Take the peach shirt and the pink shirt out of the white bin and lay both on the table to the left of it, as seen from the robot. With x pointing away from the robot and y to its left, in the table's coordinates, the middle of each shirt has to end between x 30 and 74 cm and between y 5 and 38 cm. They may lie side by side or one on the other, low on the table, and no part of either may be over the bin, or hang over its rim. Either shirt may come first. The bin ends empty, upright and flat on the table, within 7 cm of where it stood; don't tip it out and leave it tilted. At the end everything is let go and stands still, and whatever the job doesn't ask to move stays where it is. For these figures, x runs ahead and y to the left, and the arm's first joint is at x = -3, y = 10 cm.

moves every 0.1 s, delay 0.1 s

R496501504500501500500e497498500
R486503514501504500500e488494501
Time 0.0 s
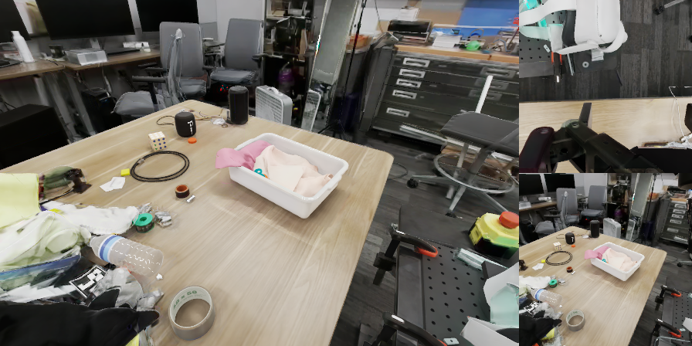C536 R546518287507594468448476418084e659456296

R470507532502509500500e474488503
R453512556504515500500e456481506
R438519580505520498500e438475512
R428527603506524497500e421473520
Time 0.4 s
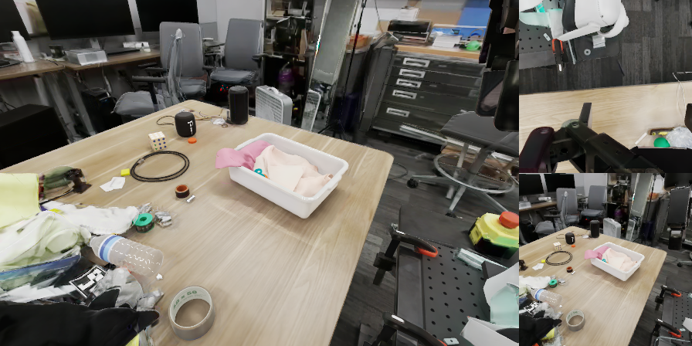C536 R537521299501595470440477424084e651453297

R425537623507527496500e408474531
R444530594505520496500e427482528
R449538605506521496500e424488537
R454547621508524496500e422495546
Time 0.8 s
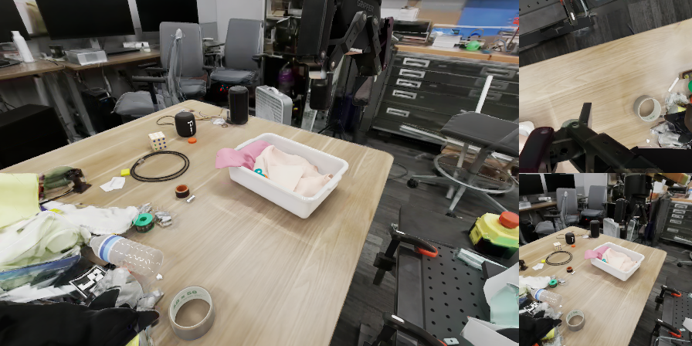C536 R519532330497597475423482438084e631448303

R466535596507519497500e442498537
R473548614507521496500e436504548
R482560629508522496500e434512558
R487547602507518496500e449511546
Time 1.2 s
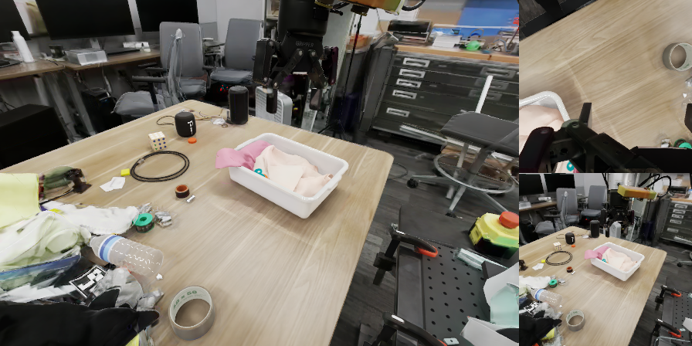C536 R511546363494599484411488455084e614448315

R497559613507519495500e448519555
R506567617508519495500e450525560
R504550589507514497500e464521547
R513557592506514496500e467526553
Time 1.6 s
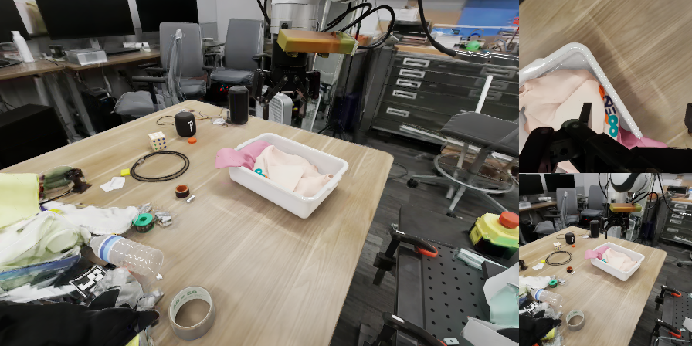C536 R514564396496600492404494472084e601452329

R518559588506514496500e472530553
R523559587507514496500e476532552
R523554575506512497500e481530547
R517540554504508498500e487524535
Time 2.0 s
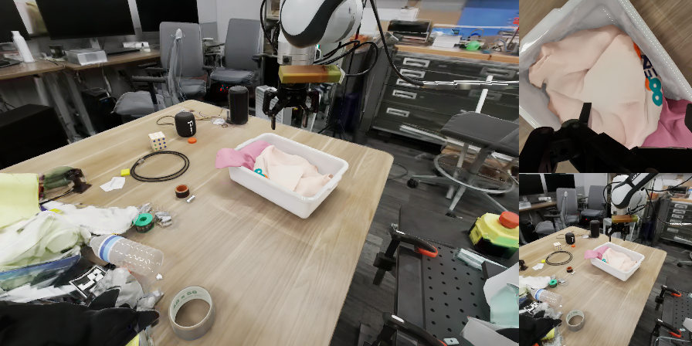C536 R522582419499600497401499484084e594459342

R507521532503505499500e492515520
R499506516502503499500
R496496508
R497494505
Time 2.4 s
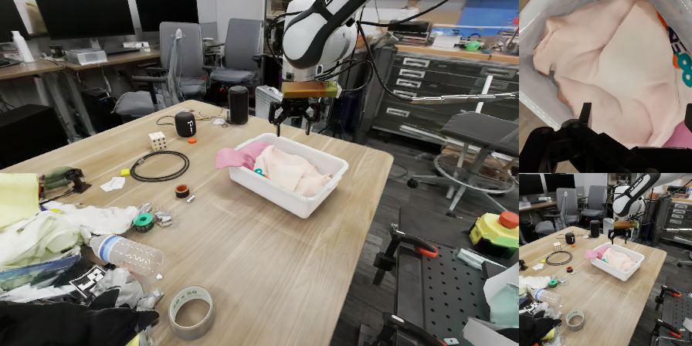C536 R524588426499600498401499488084e592464349

R498495504
R500496503
R500497502
hold
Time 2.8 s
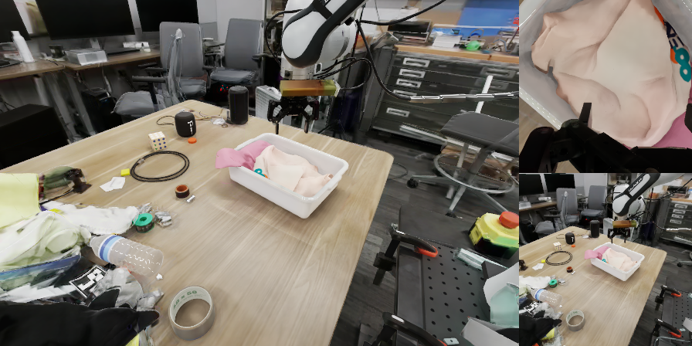C536 R523587427499600500401499489084e592464349

hold
hold
hold
hold
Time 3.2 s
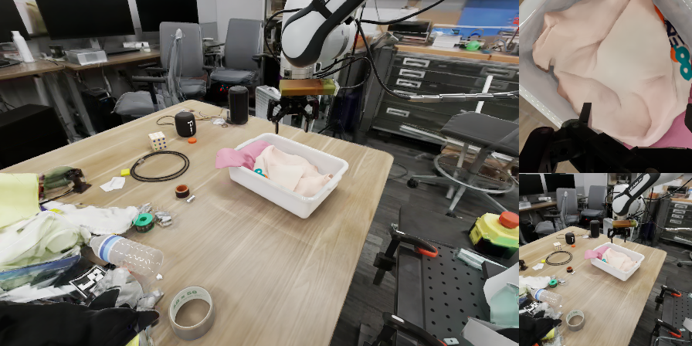C536 R523587427500600500401500489084e591464349

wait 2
R502512503
R504523506
R506537510500500500489
R506547515501500501489
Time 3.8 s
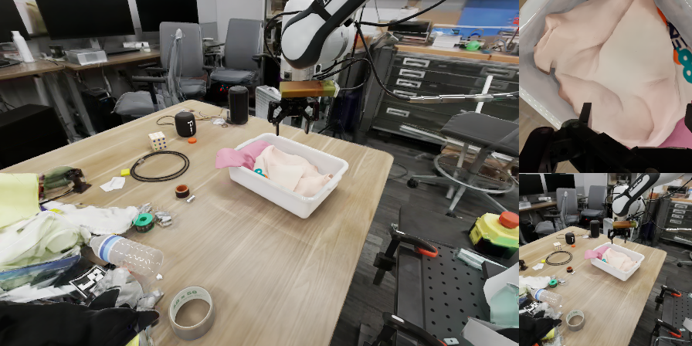C536 R524591427501600499401501489082e590466351

R506552518502500502492
R503539516
R502538515
R501539514
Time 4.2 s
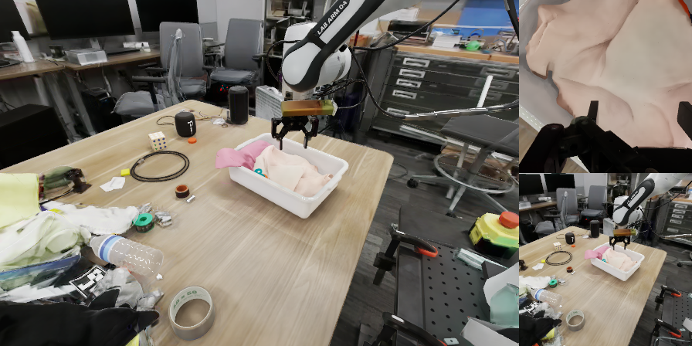C536 R526604430501600499400501491073e587471356

R500531512
R500534511
R500536511
R500527510
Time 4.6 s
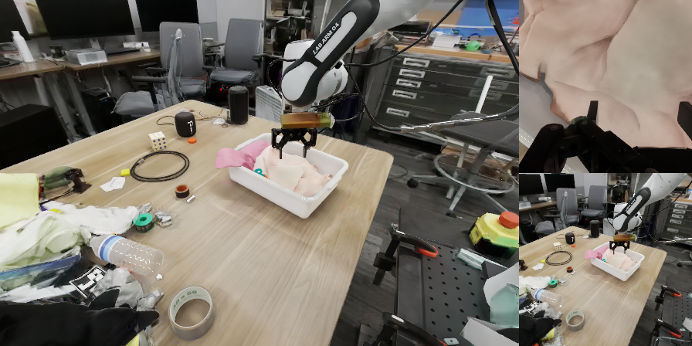C536 R527613431501600499400501491073e585476359

R500528509
R499526508
R499525508
R499521507
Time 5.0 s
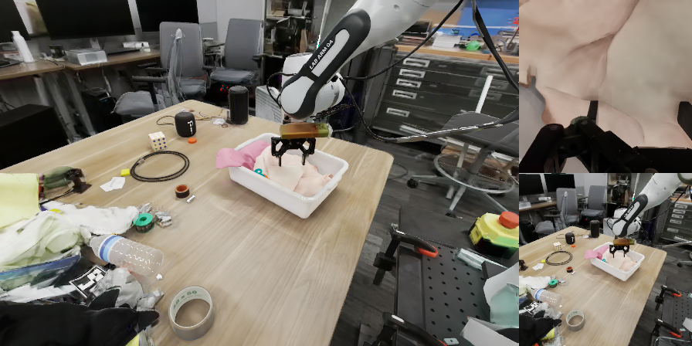C536 R527620432501600499400501491073e583480362

R500518507
R500515507
R500514507
R500513507
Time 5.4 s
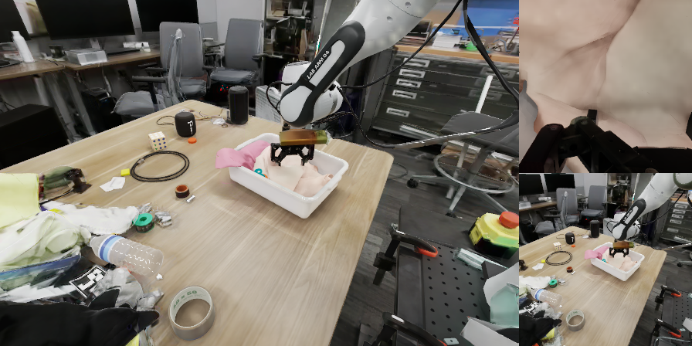C536 R527625432501600499400501491073e582483364

R500513507
R500513507
R500512507
R500509506501499501460
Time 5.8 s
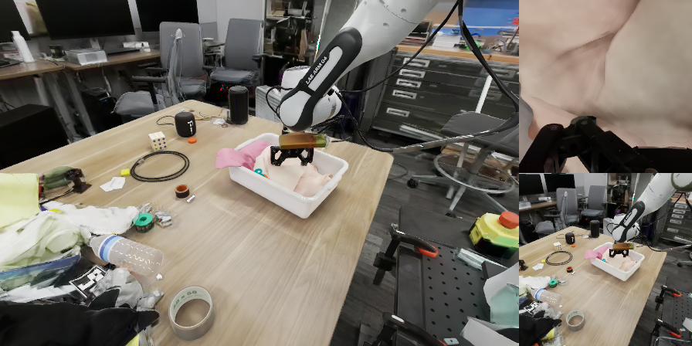C536 R527628432501600499400501491073e581485365

R500506506501499501460
R500503506501499502460
R501502506501499502460
R501502505501499501460
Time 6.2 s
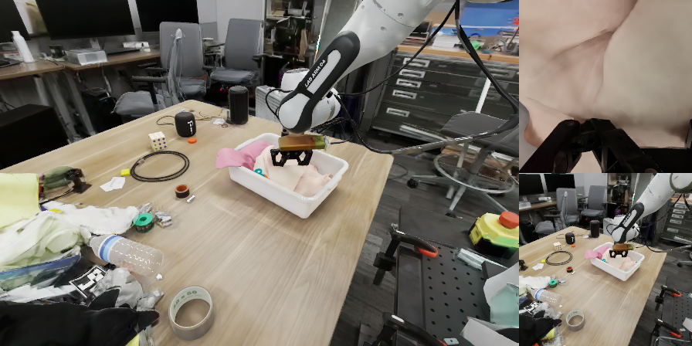C536 R526629432501600499400501491044e581486365

R501502504501499501460
R500502503501499501465
R500502502501499501466
R500501501500499501466
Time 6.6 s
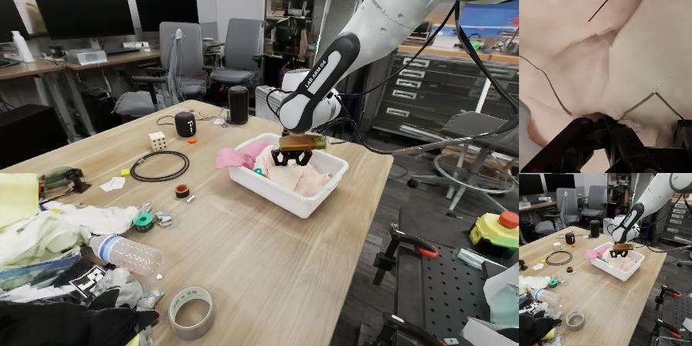C536 R527629433500600500400500490034e581486365

R500500500500500501466
hold
hold
R499499497
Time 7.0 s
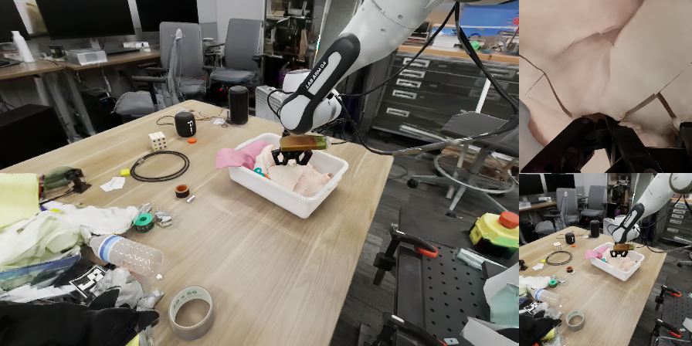C536 R527629434500600500401500490033e581486366

R499499497
R499499497
R499499497
R499499497
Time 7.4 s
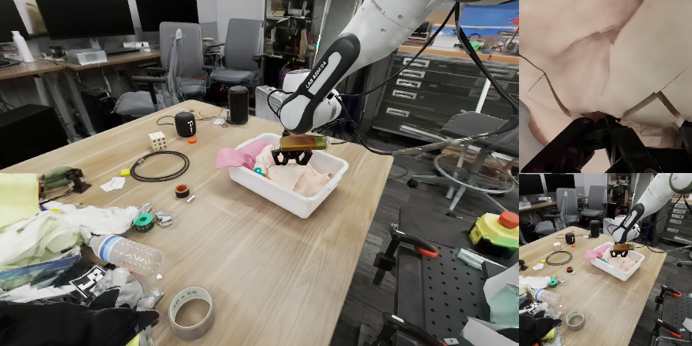C536 R527629434500600500401500490033e581486366

R499499497
R500499498
R501499498
hold
hold
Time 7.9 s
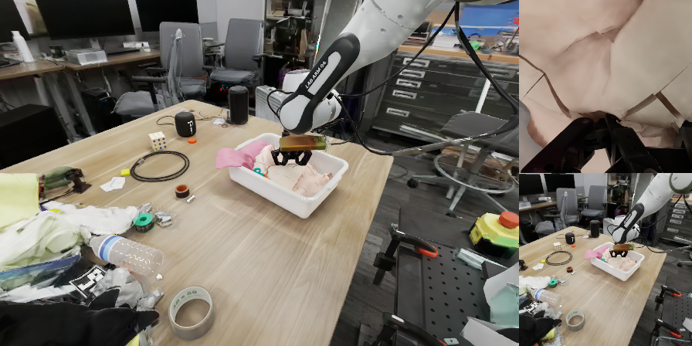C536 R526630434500600500400500490033e581486366

hold
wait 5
R500489500
R500479500
R500461500
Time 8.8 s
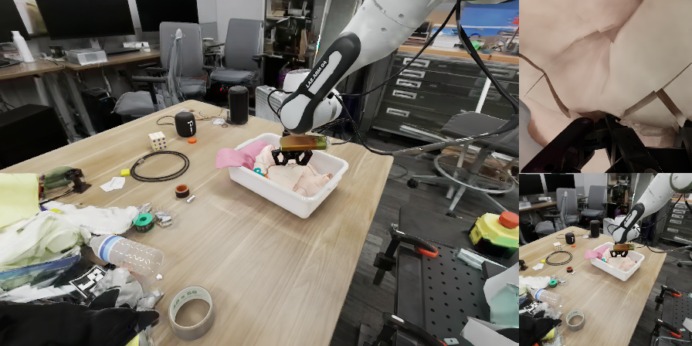C536 R526628434499600501400499490033e582484365

R501446498
R502433497
R503426495
R503424493
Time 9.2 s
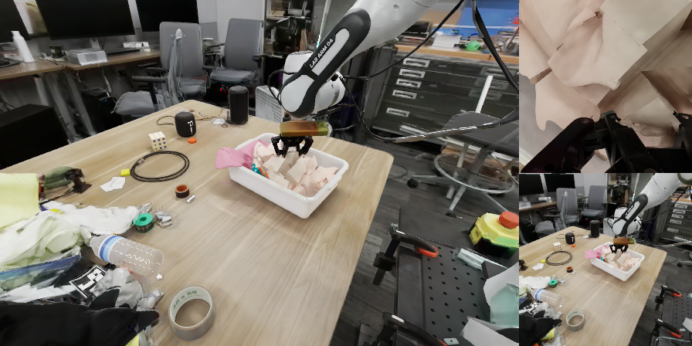C536 R525612435499600501400499490033e585477360

R503425491
R502427488
R501429486
R499432484
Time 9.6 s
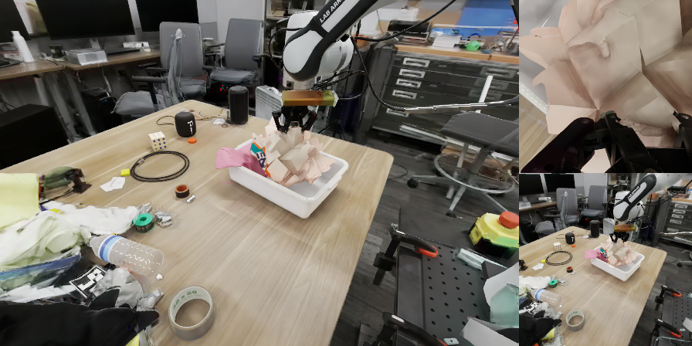C536 R525590433498600501400499490033e591467352

R497434484
R497444485
R497454487
R498472491
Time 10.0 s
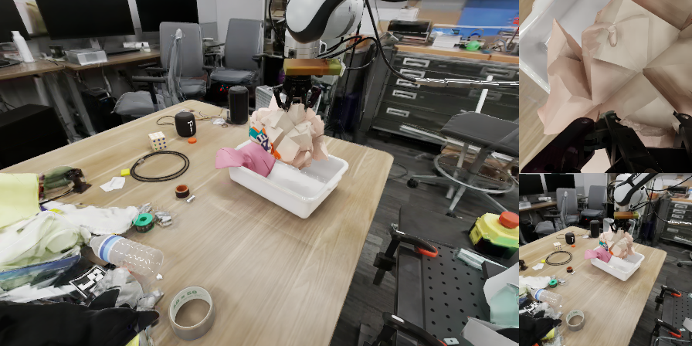C536 R524572429498600501401498489033e596460345

R499487495
R500497498
hold
hold
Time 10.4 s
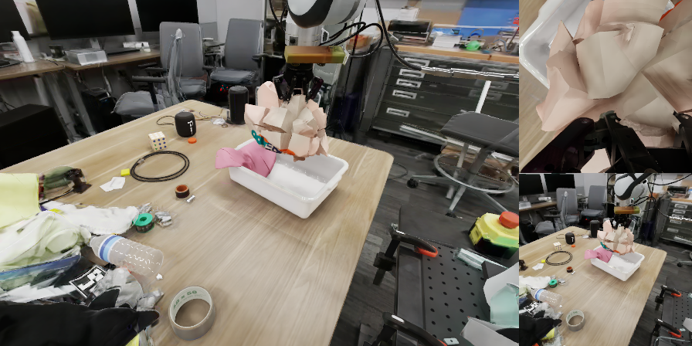C536 R524569428498600500401498488033e597458343

hold
R498499502
R498499502
R498499503
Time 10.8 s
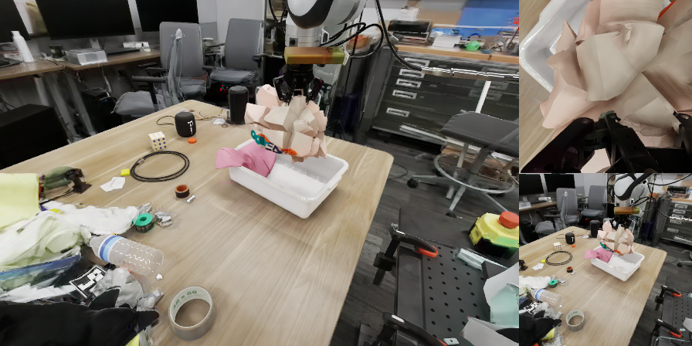C536 R524569427499600500401499490033e597458343

R498499504
R499499504
R499501504
R499502503
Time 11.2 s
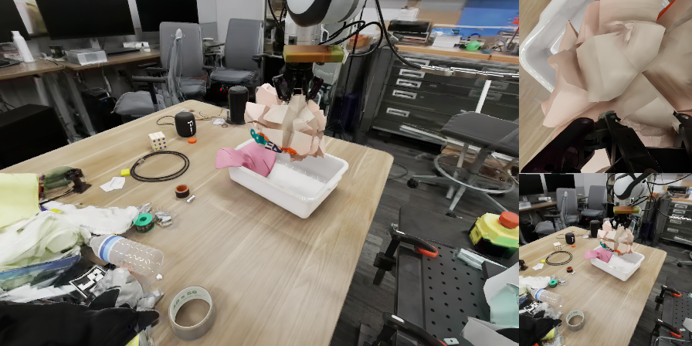C536 R524568427499600500400499490033e597459343

R499503502
R499502501
hold
hold
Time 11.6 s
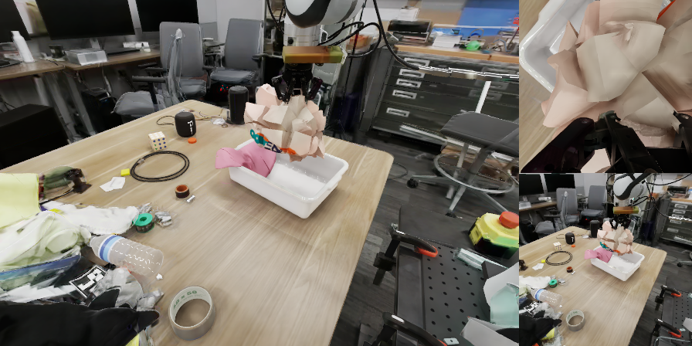C536 R524569428499600500400499490033e596459344

hold
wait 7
R500499488500498499490
R498499475500497499490
R496499461500496499490
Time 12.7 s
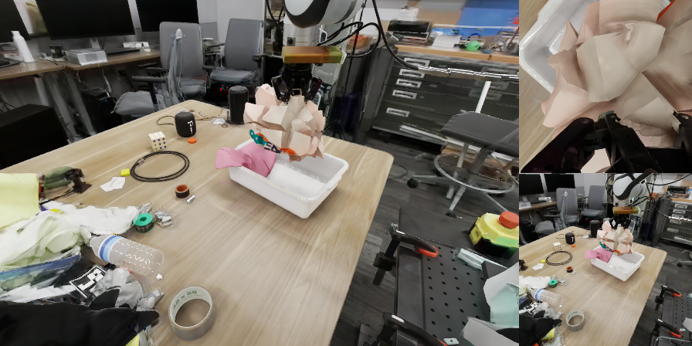C536 R523569427500600499401500490033e596459343

R496499451501495500490
R497498445501495500490
R501497457502496501490
R501497458502496501490
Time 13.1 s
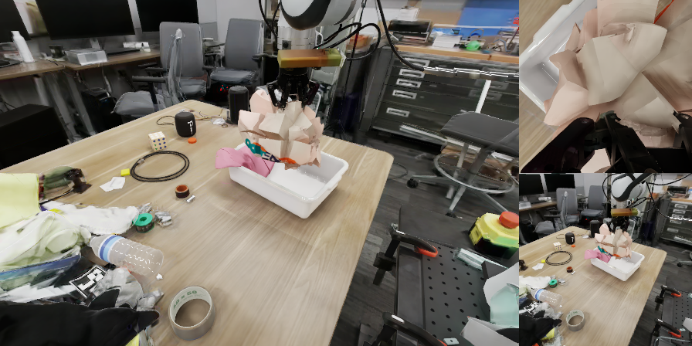C536 R520569413501600498401501484033e597456338

R501498457503496501490
R500499452503496502490
R500499459503497502490
R500499457503497502490
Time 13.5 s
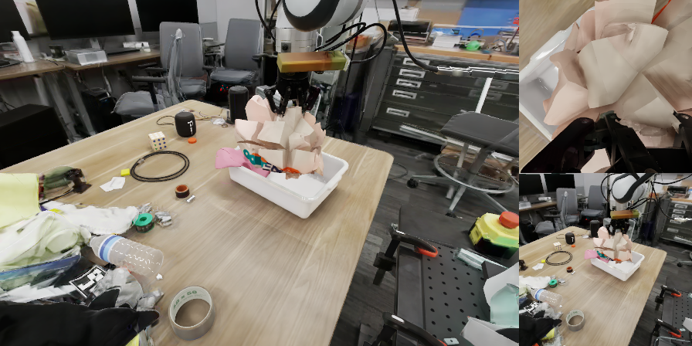C536 R518569401501600498402501480033e600454333

R500498457503496502490
R499499453502496502490
R500499460502497502490
R499499458502497502490
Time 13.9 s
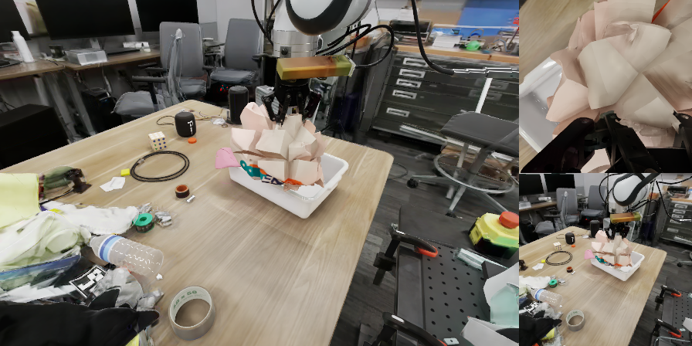C536 R517569389502600498403501475033e602451327

R498499457502497502490
R497499452502496503490
R498499460502497503490
R498501458502497503490
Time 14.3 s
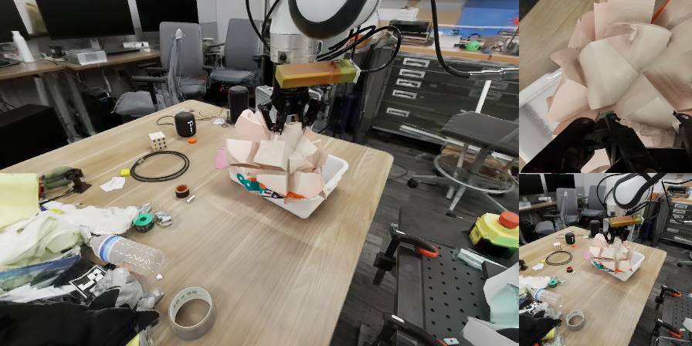C536 R515569377502600499404502471033e604450323

R498503457501497503490
R497505453501496503490
R497504460501497503490
R497511461501497503490
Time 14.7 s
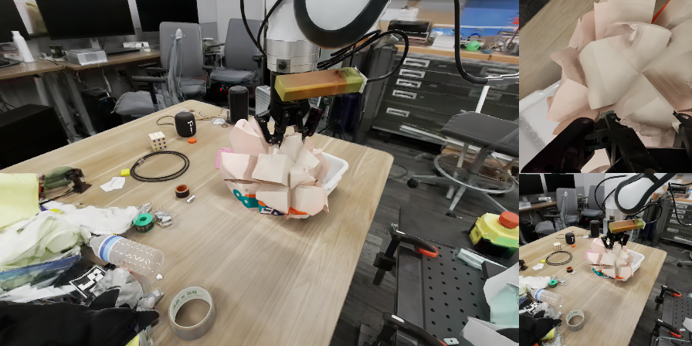C536 R514570365503600500406503466033e606449319

R497517461500497504490
R497523459500497504490
R498520466500498503490
R498528473500499503490
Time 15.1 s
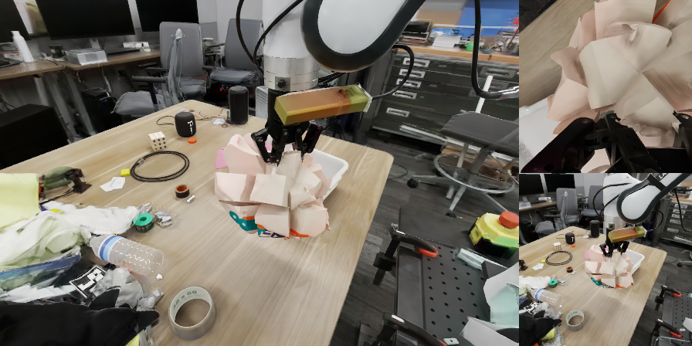C536 R513575355502600500408502462033e605449318

R498535479500500503490
R497545483500501503490
R498540487
R498543492
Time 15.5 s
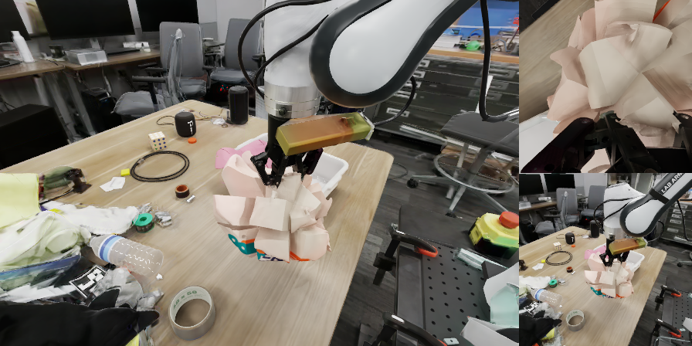C536 R513585349501600500408501462033e602450319

R497545496
R497549498
R498542499
R498544499
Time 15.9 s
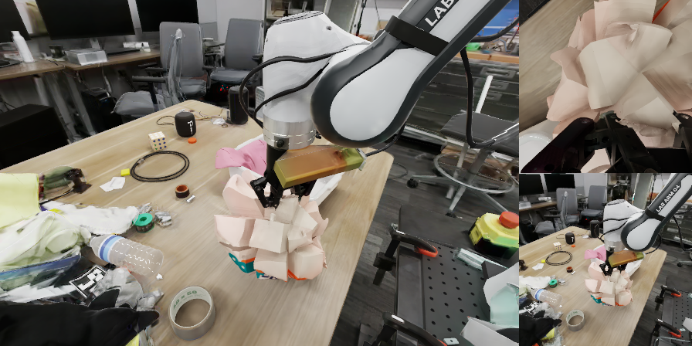C536 R512597348501600500408501462033e595453324

R498545500
R497547500
R497537499
R496535499
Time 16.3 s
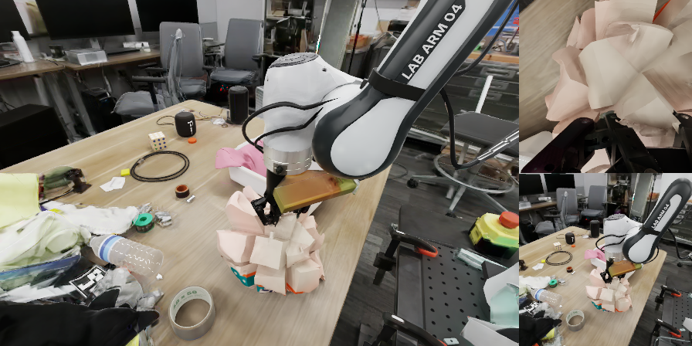C536 R513609348501600500408501462033e588457329

R495532500
R494530501
R495526500
R495523499
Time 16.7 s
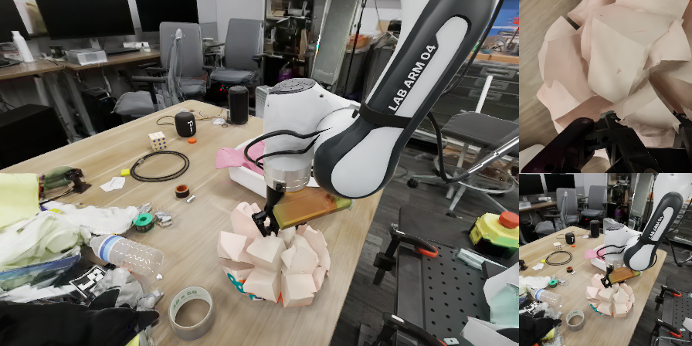C536 R513617348501600500408501462033e582461332

R495520499
R495517499
R495515499
R496514500
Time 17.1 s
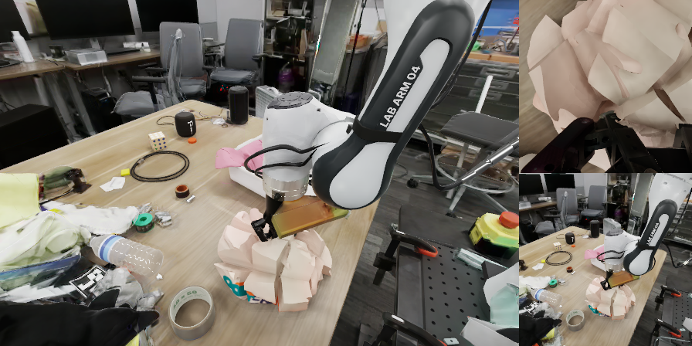C536 R513621348501600500408501462033e579464334

R496515500
R497515499
R497513499500501502533
R497510498500501502533
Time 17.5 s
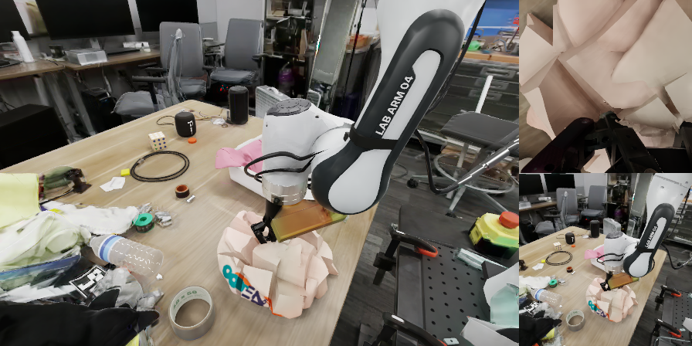C536 R513624348501600500408501462033e577466335

R496506499500500502533
R496503499500500502526
R496502500500500502518
R497502499500500502510
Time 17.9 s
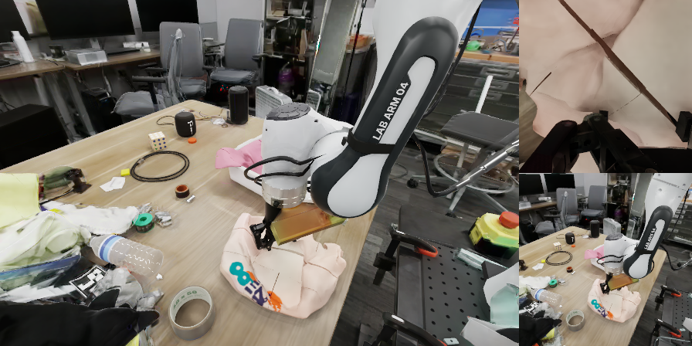C536 R512625348501600500408501462064e576467335

R498503499
R499502499
hold
hold
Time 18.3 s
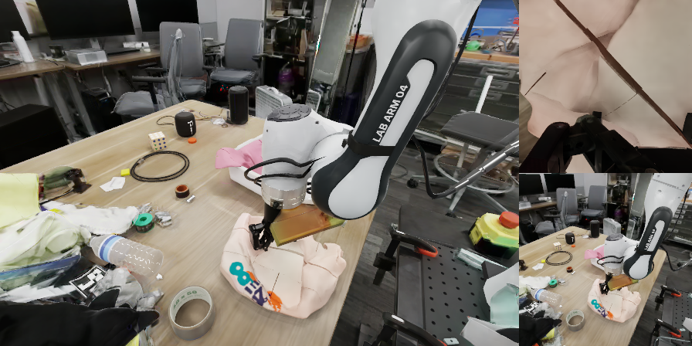C536 R512625348500600500408500462066e575467335

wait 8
R501489500
R501478500
R501457500500499500500
R503438499500497499500
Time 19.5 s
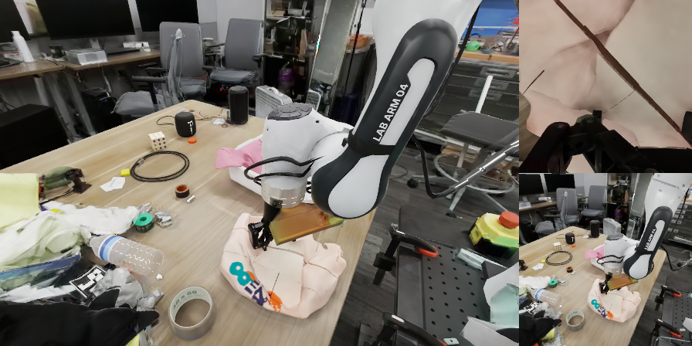C536 R510623349499600500407499462066e578465334

R506424500499493499500
R508416500499490499500
R508425517499487498494
R506437533499486498494
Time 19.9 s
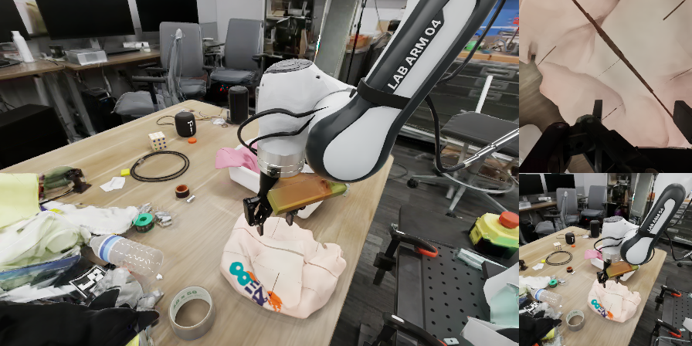C536 R508602351498600501410499456066e588457330

R503458542499487498492
R498475545497489499500
R493487543496491499500
R493494527496494499500
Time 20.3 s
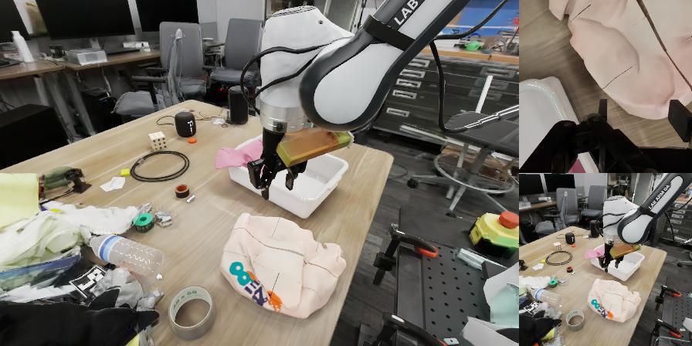C536 R510591366498600504416501446058e595454328

R490499527496494499500
R487501528496494498500
R486501536496493498500
R488501528496494498500
